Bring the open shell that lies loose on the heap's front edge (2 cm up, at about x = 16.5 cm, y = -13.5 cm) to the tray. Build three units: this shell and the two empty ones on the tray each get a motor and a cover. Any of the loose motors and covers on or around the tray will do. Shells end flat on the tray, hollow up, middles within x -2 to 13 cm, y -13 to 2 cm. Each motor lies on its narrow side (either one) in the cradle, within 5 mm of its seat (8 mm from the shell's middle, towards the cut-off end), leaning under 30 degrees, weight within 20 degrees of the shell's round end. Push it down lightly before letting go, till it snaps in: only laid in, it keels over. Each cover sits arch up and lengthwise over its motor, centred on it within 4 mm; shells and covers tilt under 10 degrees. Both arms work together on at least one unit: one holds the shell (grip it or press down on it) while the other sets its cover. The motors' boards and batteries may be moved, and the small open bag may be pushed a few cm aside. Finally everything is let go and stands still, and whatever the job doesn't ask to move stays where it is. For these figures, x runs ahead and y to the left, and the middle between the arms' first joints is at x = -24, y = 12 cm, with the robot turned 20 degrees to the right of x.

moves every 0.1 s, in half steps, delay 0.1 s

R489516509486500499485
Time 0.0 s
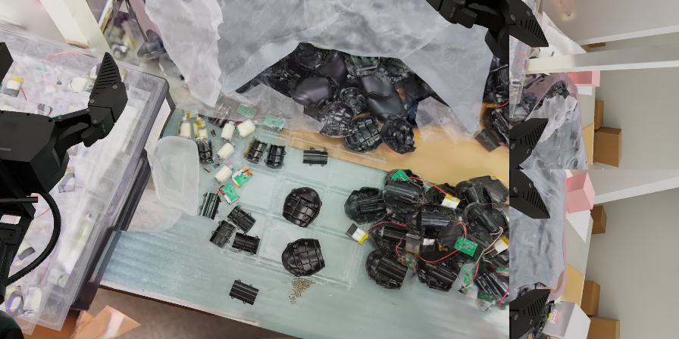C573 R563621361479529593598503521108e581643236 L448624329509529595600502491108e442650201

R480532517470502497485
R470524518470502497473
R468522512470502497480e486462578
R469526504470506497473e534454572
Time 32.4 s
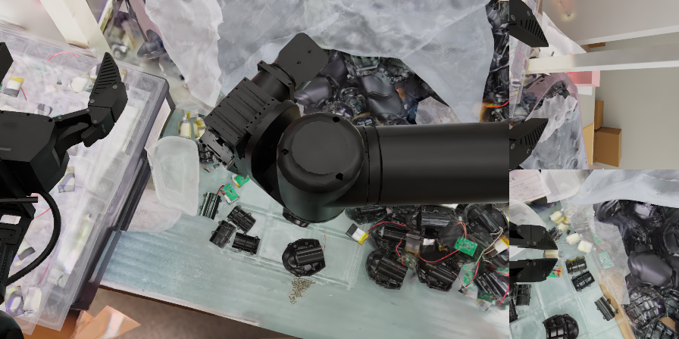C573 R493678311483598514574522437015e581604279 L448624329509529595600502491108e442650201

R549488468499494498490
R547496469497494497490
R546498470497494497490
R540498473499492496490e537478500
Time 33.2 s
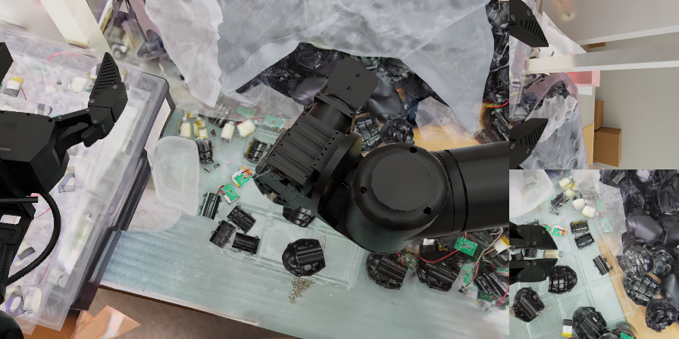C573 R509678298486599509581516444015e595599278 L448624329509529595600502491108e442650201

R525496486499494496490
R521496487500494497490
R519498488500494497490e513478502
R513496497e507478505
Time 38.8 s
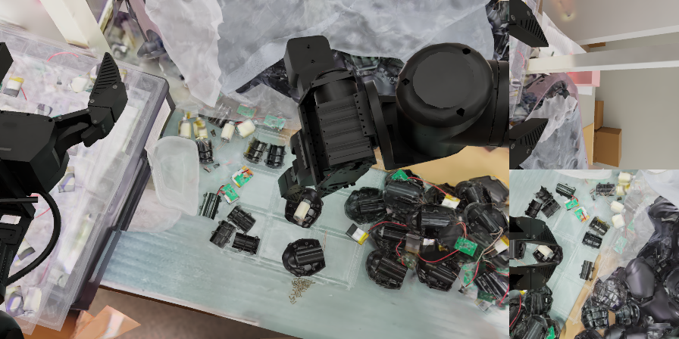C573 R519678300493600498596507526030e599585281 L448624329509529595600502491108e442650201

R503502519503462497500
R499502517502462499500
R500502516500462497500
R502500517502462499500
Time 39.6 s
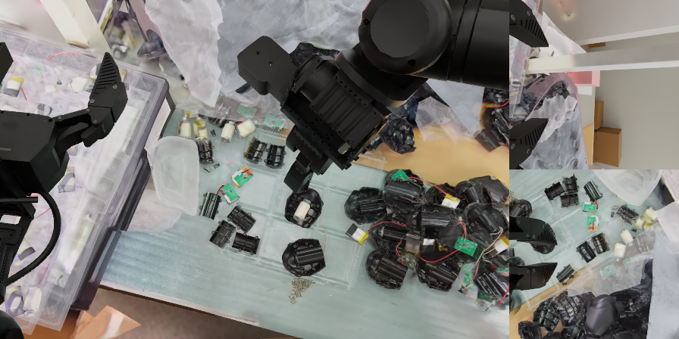C573 R520679306497600497566504575030e587581285 L448624329509529595600502491108e442650201

R498498515502462499500e477506504
R495500510500462500500
R495500512503462500500
R495502510501460502500
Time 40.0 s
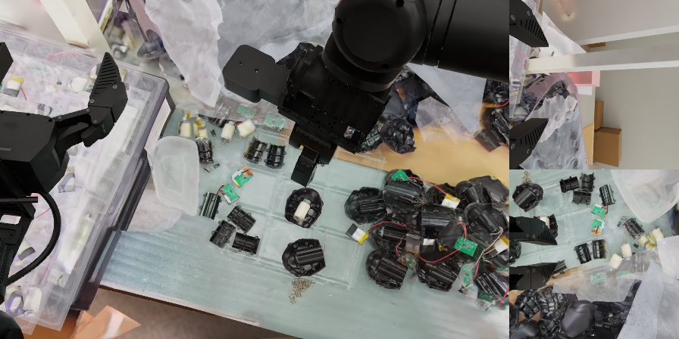C573 R521679310499600498546502589030e583580286 L448624329509529595600502491108e442650201

R495500507500460500500e491468505
R497500508502460499500e493456504
R503498516504460499500
R504500505502476499500
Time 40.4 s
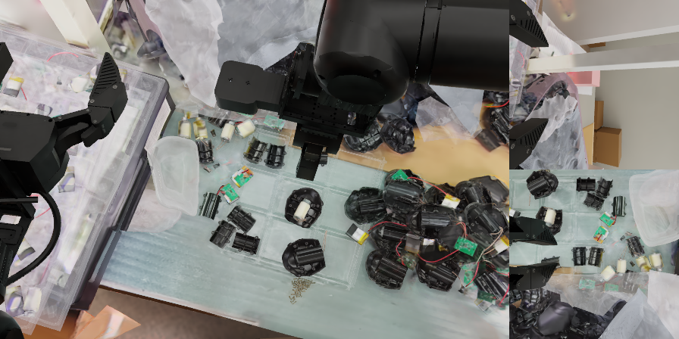C573 R520679313499600499515502599030e581575286 L448624329509529595600502491108e442650201

R505502506502476499500
R502502511502466499500
R504502505502478499500
R504502505502478499500
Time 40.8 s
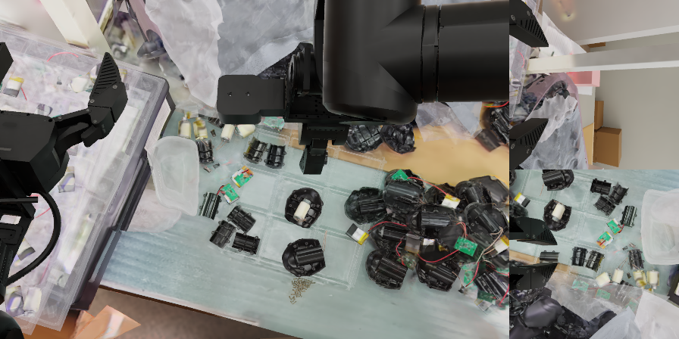C573 R521679315500600500498500600030e582570286 L448624329509529595600502491108e442650201

R502502509500466500500
R505500506502476499500
R506502500502494499500
hold
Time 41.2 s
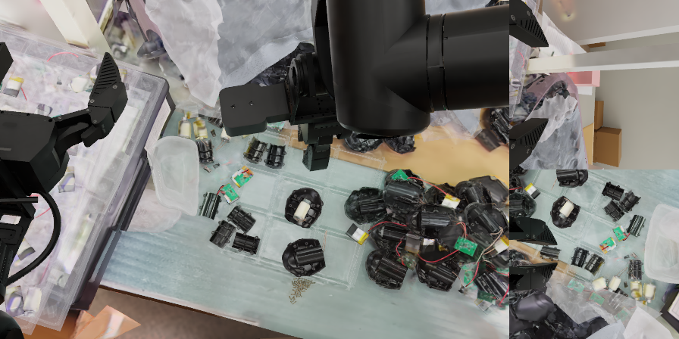C573 R521679316500600500484500599030e582568286 L448624329509529595600502491108e442650201

hold
hold
R500518497498496501500
R500534497497492500500
R507536496
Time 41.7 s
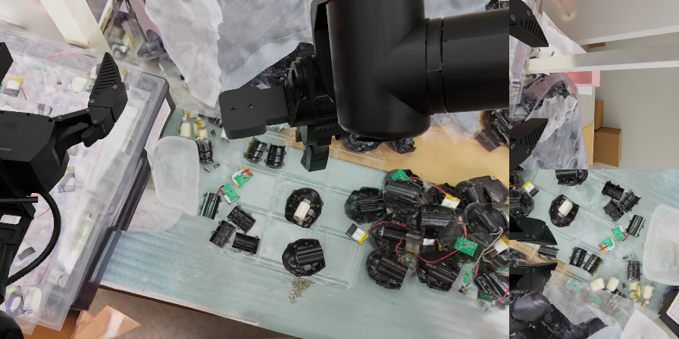C573 R521682316500600500481500598030e582569286 L448624329509529595600502491108e442650201

R502528496
R499518498
R497512500
R497506500500500500469e504514499
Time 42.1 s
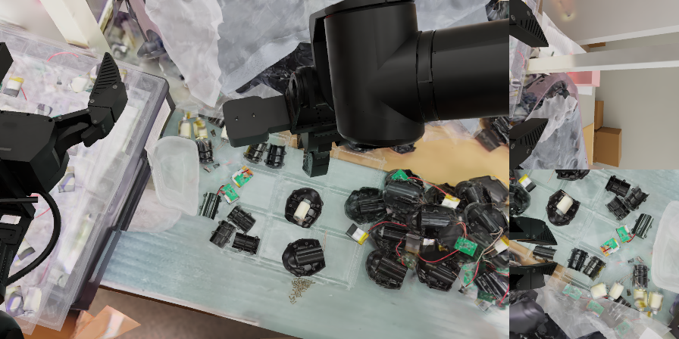C573 R522686316500600499480501598030e581572286 L448624329509529595600502491108e442650201

R499502498500500500469e504512499
R499502496498500501479
R500500497500500500479
R499500498500500500479
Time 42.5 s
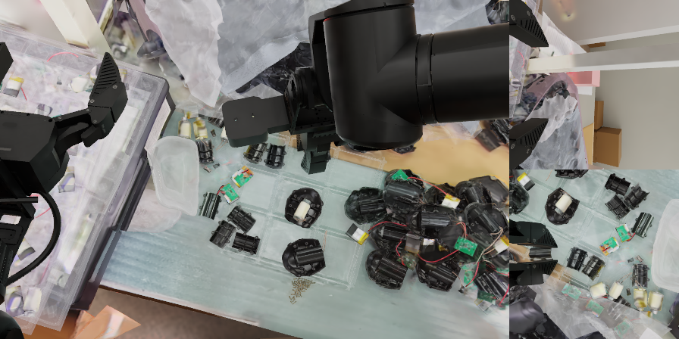C573 R521686316500600500480500598021e582573286 L448624329509529595600502491108e442650201

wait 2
R500494500
R500488500
R501484502
R500482503
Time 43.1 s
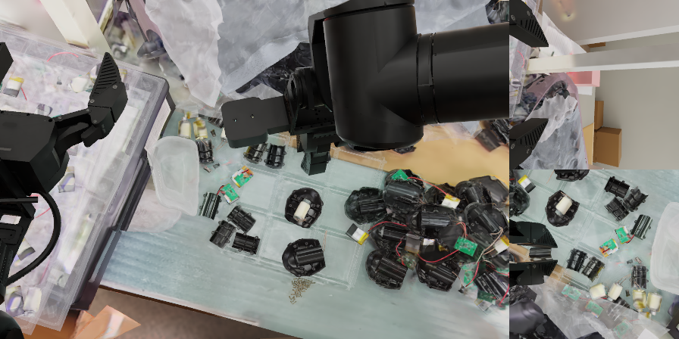C573 R521685315500600499480501598021e582572286 L448624329509529595600502491108e442650201

R500482503
R500482503
R502484499500512500490
R500484497500524500490
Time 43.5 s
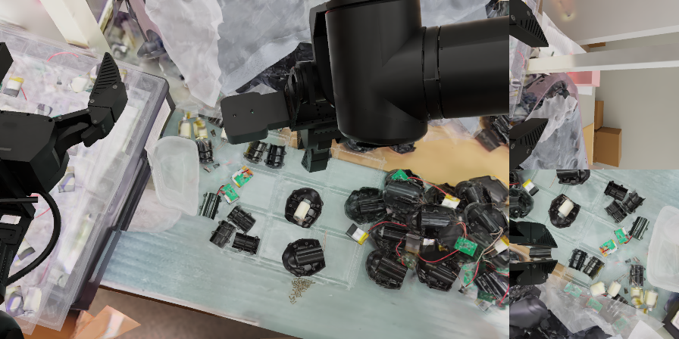C573 R522682315500600499484501599021e582572286 L448624329509529595600502491108e442650201

R496486495501532502490e504534499
R496488493501538502490e504542499
R492494485498538501490
R494494490498538501490
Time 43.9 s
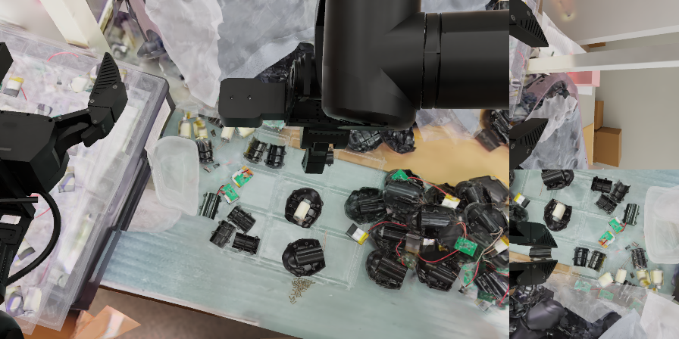C573 R522680313501600500510500600021e583577286 L448624329509529595600502491108e442650201

R491494487498538501490
R492496485498536501490e496522498
R491498484498536504490e499506498
R498496494501538502490
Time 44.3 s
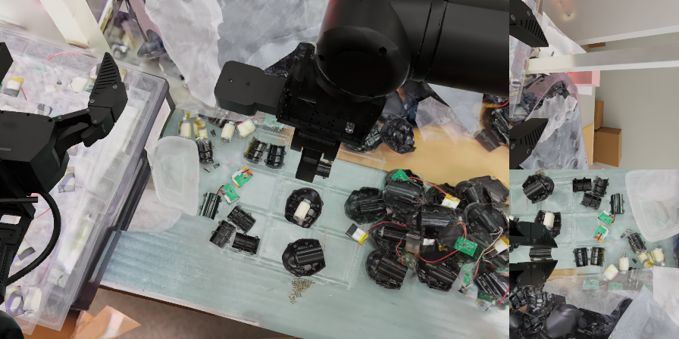C573 R520679310500600499533501594021e582583285 L448624329509529595600502491108e442650201

R502498493500538500490
R504502489499538498490
R505504490500538497490e514494498
R505504490500538497490e519494497
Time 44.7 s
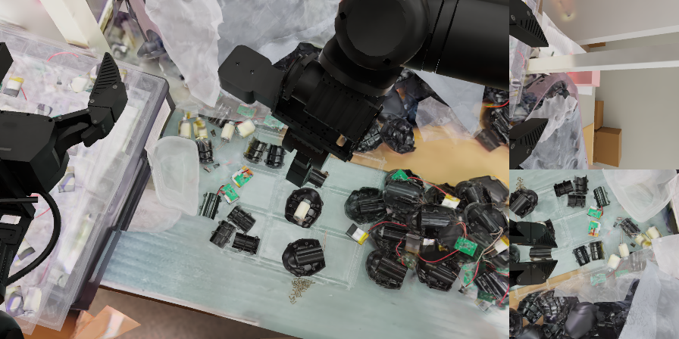C573 R519678308499600499558501582021e584584285 L448624329509529595600502491108e442650201

R506500489502536499490
R505502488500536500490
R504502486499538498490
R502502485499538498490
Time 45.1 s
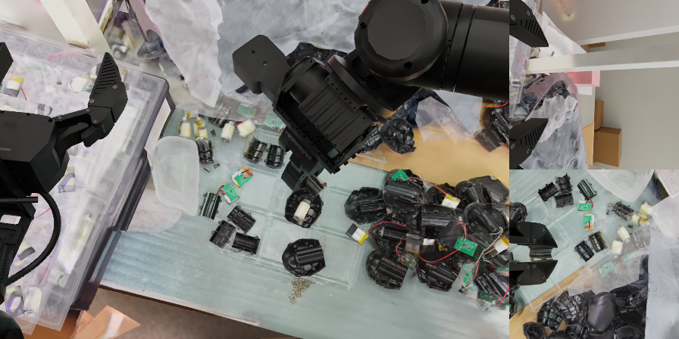C573 R519678305500600500581500559021e589585284 L448624329509529595600502491108e442650201

R501502483500536500490
R501504483500536500490
R500502482500536500490
R501500483500536500490
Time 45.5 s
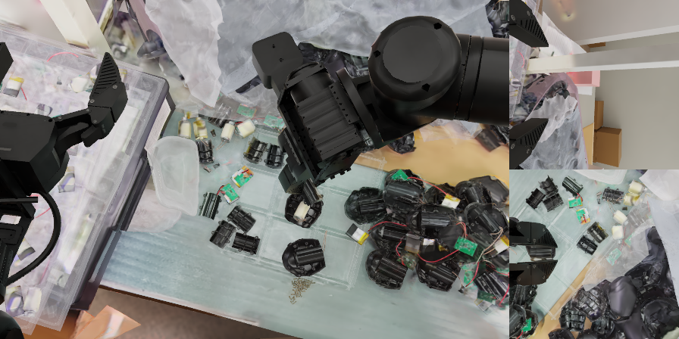C573 R519678302500600500594500535021e594588282 L448624329509529595600502491108e442650201

R498500483498536501490
R498500483498536501490
R498500483500536500490
R498500483499536498490
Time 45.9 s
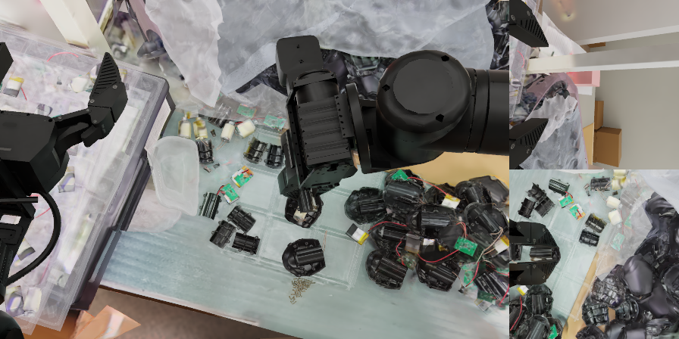C573 R519678300500600500600500508021e597591280 L448624329509529595600502491108e442650201

R498502483497536500490
R498502483498536501490
R500500482500538500490e503500500
R498500483500536500490e497496503
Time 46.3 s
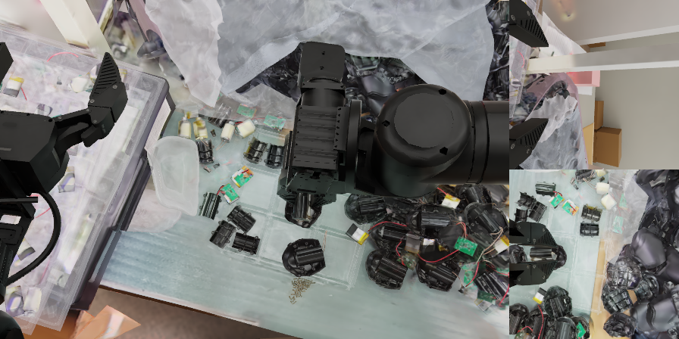C573 R519679296500600499598500479021e598594279 L448624329509529595600502491108e442650201

R498498486502534499490
R497500481500536500490
R494500484498520501490
R496500493e495496504
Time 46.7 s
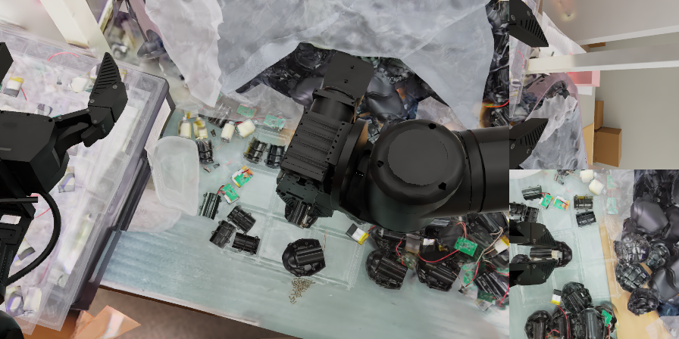C573 R519679294500600500591500458021e598595279 L448624329509529595600502491108e442650201

Re497490505
hold
hold
hold
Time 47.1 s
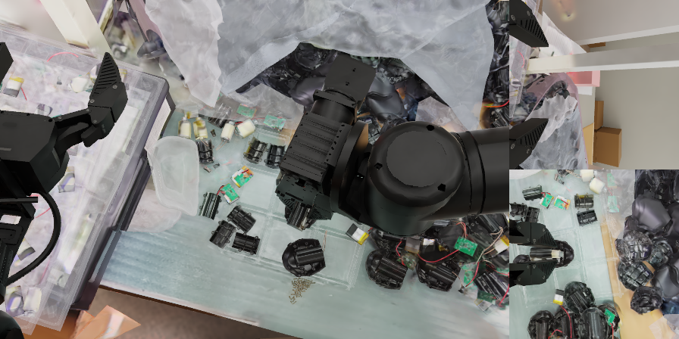C573 R518679294500600499591500458021e597595279 L448624329509529595600502491108e442650201

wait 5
R504502505
R505502509
R508504512
R510504515
R512504516502500499490e501484504
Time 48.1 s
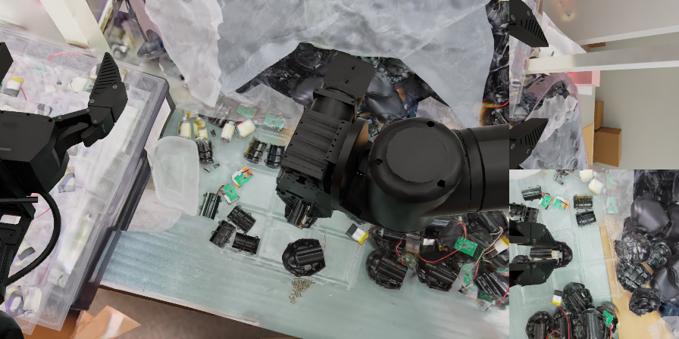C573 R519679295500600499591500459021e597594279 L448624329509529595600502491108e442650201

R510502515e500482506
R506506510
R501514504
R500514500
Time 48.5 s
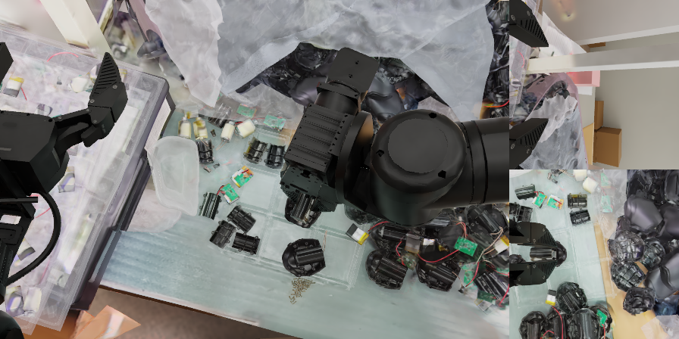C573 R520681297500600500591500458021e598592279 L448624329509529595600502491108e442650201

R502510499
R501508502
R501508502
R500508500
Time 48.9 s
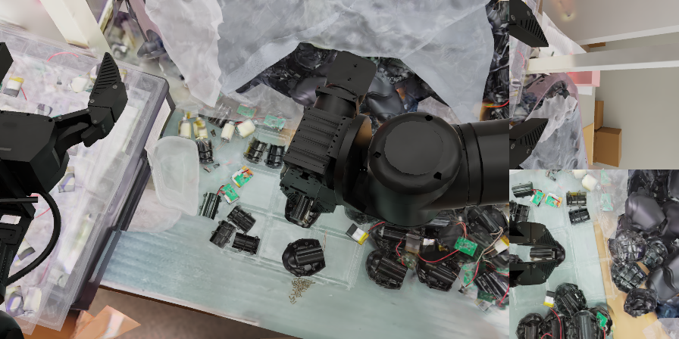C573 R520682297500600500591500458021e597593279 L448624329509529595600502491108e442650201

R500508500
R500508500
R501504502
hold
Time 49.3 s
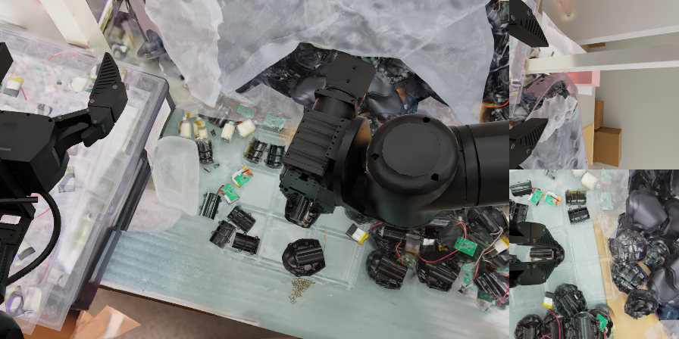C573 R520683297500600500591500458021e597593279 L448624329509529595600502491108e442650201

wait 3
R501498502
hold
hold
R501498502500500500514
R501498502500500500508
R501488502500500500507
R500478500
